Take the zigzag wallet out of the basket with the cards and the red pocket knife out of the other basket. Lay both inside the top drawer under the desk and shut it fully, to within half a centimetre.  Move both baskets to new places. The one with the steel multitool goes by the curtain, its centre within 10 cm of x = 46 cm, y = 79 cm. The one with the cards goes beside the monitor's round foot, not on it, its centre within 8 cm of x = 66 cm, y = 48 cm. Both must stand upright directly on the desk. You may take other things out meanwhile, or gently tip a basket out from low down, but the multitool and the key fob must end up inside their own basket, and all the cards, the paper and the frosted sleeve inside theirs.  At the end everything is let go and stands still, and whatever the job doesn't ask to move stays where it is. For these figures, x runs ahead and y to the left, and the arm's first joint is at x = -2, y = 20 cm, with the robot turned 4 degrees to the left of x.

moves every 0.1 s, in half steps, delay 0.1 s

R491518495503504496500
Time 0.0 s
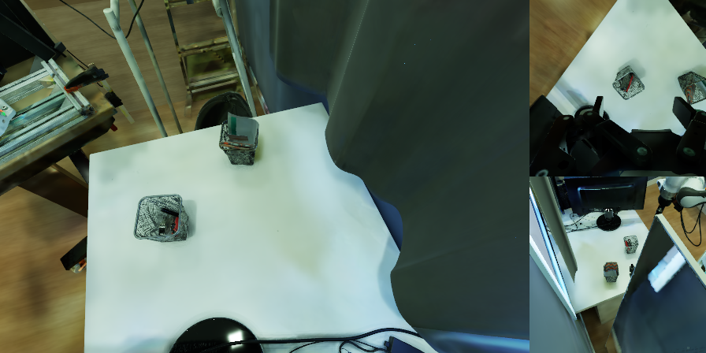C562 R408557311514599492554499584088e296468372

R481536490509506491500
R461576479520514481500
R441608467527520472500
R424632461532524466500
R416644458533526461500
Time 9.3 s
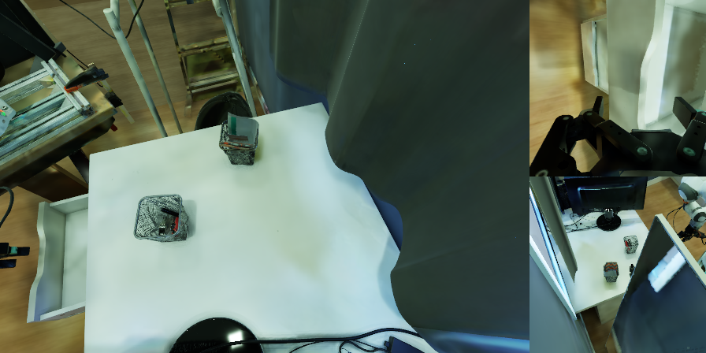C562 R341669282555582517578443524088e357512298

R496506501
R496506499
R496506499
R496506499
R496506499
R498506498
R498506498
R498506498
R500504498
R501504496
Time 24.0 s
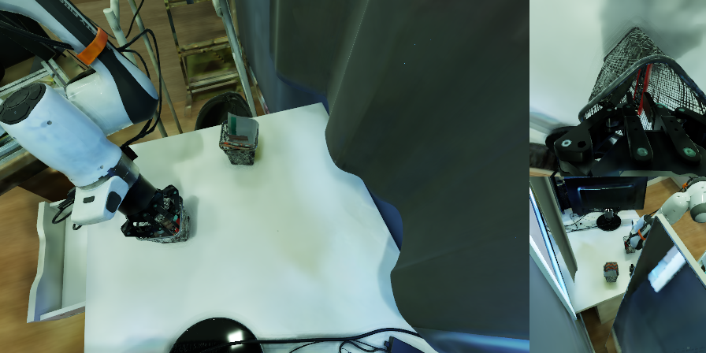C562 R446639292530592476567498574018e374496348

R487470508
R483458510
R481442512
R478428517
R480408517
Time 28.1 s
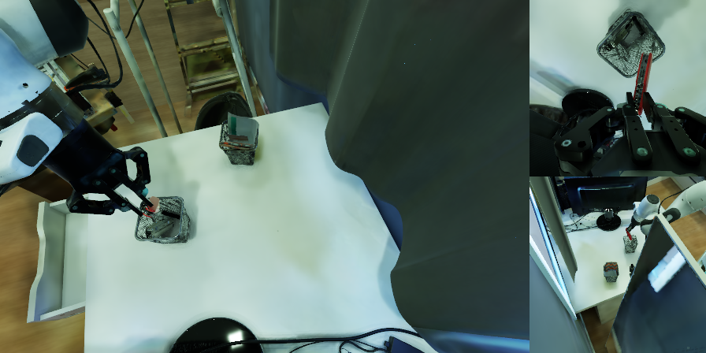C562 R445602293529593476567498575018e352477363

R401508466515520510490
R360516460522524515490
R332534461531530518490
R323548470537532519490
R326564476539534519490
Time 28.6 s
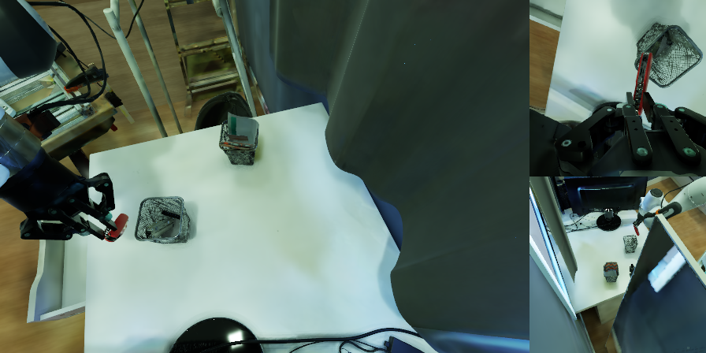C562 R427605282518596480577499564018e350475360

R331572475537532517490
R337578475536532516490e502504439
R343582474534530516490e518514439
R347592471532530516490
R353600469533530518490
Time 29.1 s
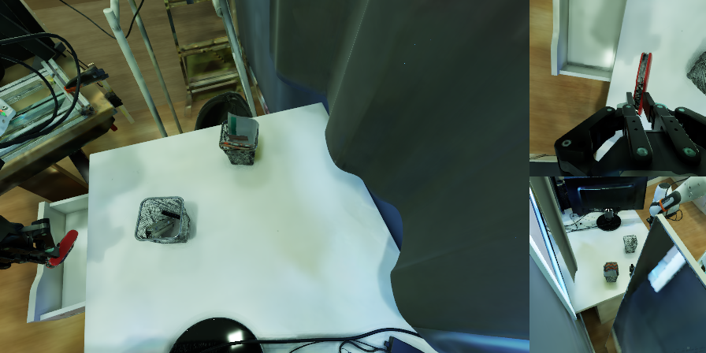C562 R396619274504600498590497544018e351476350

R373622472531524518490
R396642473531520518490
R435666480526510515490
R460684487524504513490
R483692492524498511490e594656399
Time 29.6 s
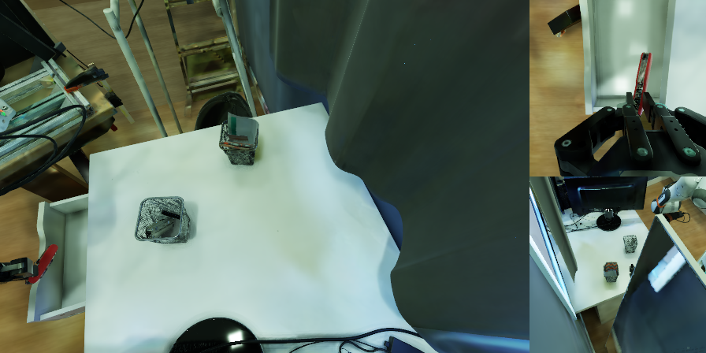C562 R374640269497599515596498529018e364489336

R497692494522496511490e576662402
R503670494519496508490
R507646491517498504490
R509610489512498500490
R509584489510498499490
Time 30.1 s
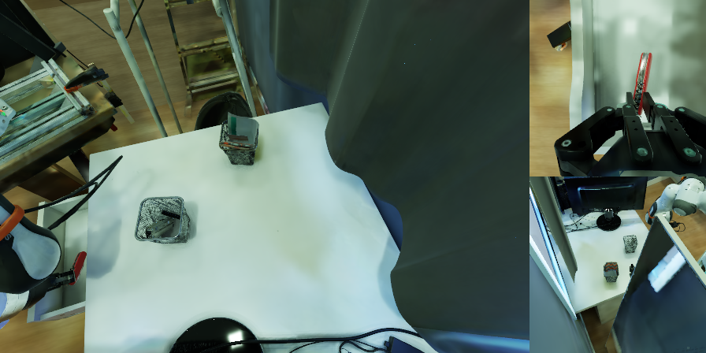C562 R371672269490596526596502529018e376513320

R511560489506498497490
R509548491
R507528493
R505512495
R501502496
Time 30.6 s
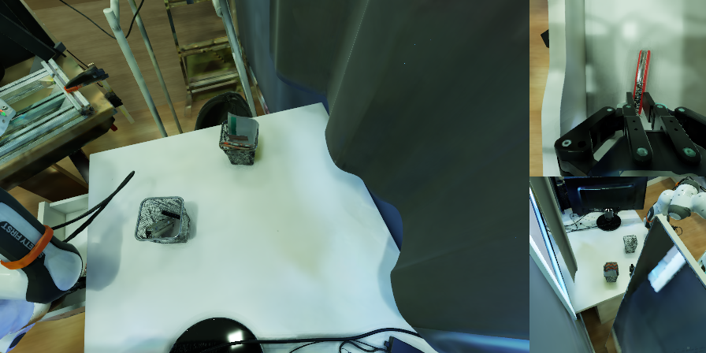C562 R373684268490595529596501529017e378525315

hold
R500500498502498498518
R500500498502498498518
R500500498502498500518
R498498500502500500509
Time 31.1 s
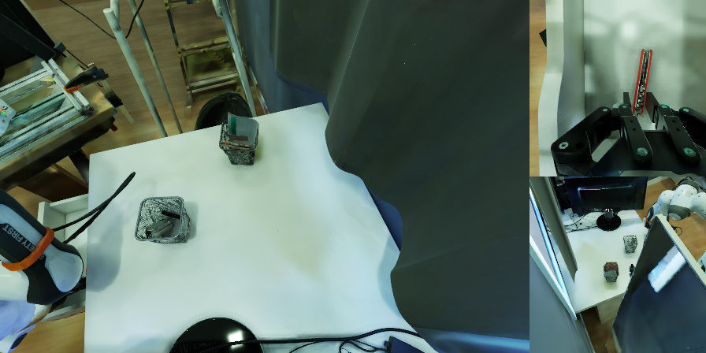C562 R373685268491595529595500530030e378525315

hold
R498496498
R498496498
R498496498
R500496498
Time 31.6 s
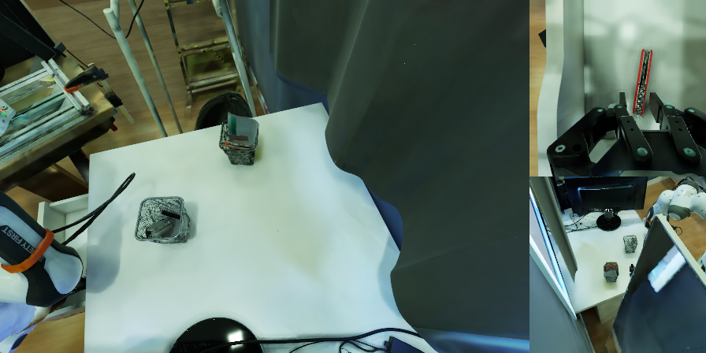C562 R373685268491595530595500530035e378526315

hold
hold
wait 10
R498476502
R498454502496500499500
R499404504492500497500
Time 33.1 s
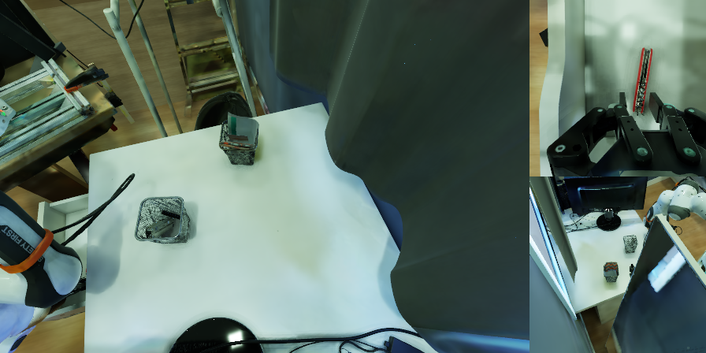C562 R373684267491595529595500530035e378524316

R499362508489500495500
R500326512487500494500
R498306518485500494500
R499300526485500494500
R502302534485502494500e389318581
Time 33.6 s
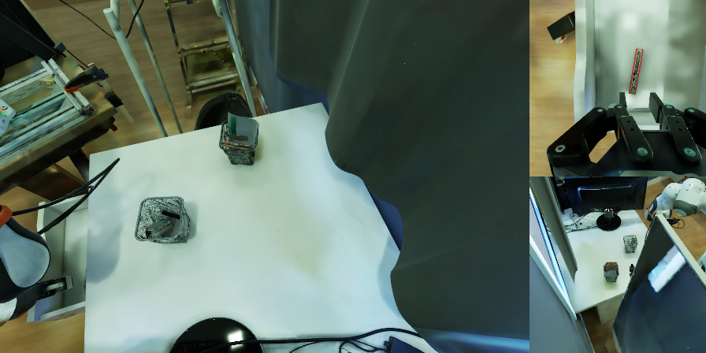C562 R374661264492597522595501531035e374507325

R527318551487496490500e375332581
R551332564488488485500
R587364580493476481500
R613394592497466478500
R630424598499460478500
